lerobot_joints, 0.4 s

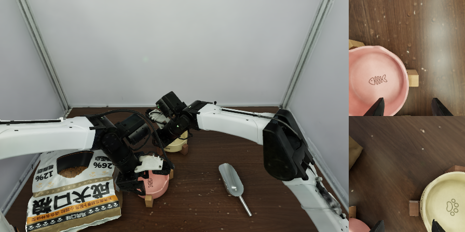R joints 49 138 122 -37 -1 1, 402 62 104, 39 45 -80, 75 -66 -1, 55. L joints -49 97 70 -48 15 44, 206 103 107, -3 -35 -94, -100 8 0, 55. Camera -161 9 669, 78 0 -63, -1 -100 0
{"right_j1.pos": 49.0, "right_j2.pos": 137.8, "right_j3.pos": 121.6, "right_j4.pos": -37.2, "right_j5.pos": -0.6, "right_j6.pos": 0.9, "right_grip.pos": 58, "left_j1.pos": -48.6, "left_j2.pos": 97.2, "left_j3.pos": 70.3, "left_j4.pos": -48.4, "left_j5.pos": 14.5, "left_j6.pos": 44.0, "left_grip.pos": 58}

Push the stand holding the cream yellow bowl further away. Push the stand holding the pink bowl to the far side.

{"right_j1.pos": 48.9, "right_j2.pos": 138.1, "right_j3.pos": 121.7, "right_j4.pos": -37.0, "right_j5.pos": 0.4, "right_j6.pos": 1.4, "right_grip.pos": 58, "left_j1.pos": -48.6, "left_j2.pos": 97.5, "left_j3.pos": 69.7, "left_j4.pos": -48.3, "left_j5.pos": 14.5, "left_j6.pos": 43.8, "left_grip.pos": 58}
